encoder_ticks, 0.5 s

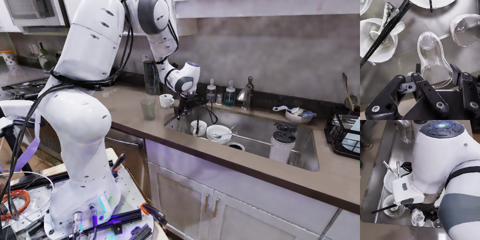R joints 13 31 11 -116 17 151 -81, 558 280 -10, -1 25 -97, -100 -1 1, 53. Camera -12 -485 486, 51 71 -47, 81 -59 -1
2199,2398,2168,732,2238,3769,1122,53

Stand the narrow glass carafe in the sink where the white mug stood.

2194,2243,2163,728,2220,3611,1170,14
